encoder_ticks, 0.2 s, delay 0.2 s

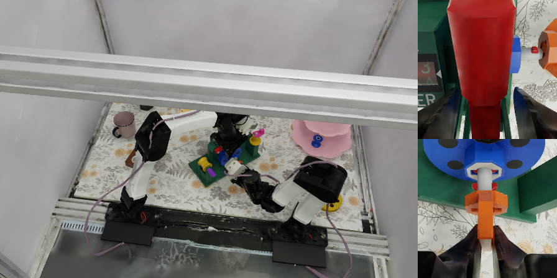R joints 66 81 9 51 36 -24, 217 -84 73, 85 46 -28, 53 -62 58, 9. L joints -50 113 97 -55 2 -2, 266 -18 118, 20 -26 -95, -76 -65 2, 44. Camera -585 -59 1262, 62 8 -78, 13 -99 0
2804,2968,2150,2633,2463,1771,9,1482,3332,3149,1419,2076,2030,44

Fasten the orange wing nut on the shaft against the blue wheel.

2796,2998,2168,2657,2450,1762,0,1482,3332,3149,1419,2076,2030,45
